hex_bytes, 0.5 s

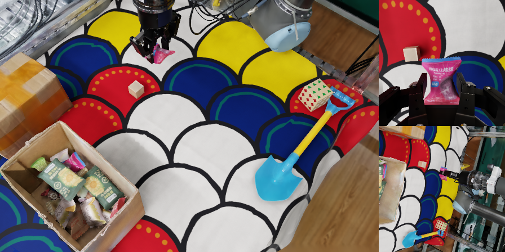R -54 621 563, 0 100 0, 70 0 71, 48. Camera 744, 4 87 49, 100 -4 0

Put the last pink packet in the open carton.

7F97E976B8187FF80071B
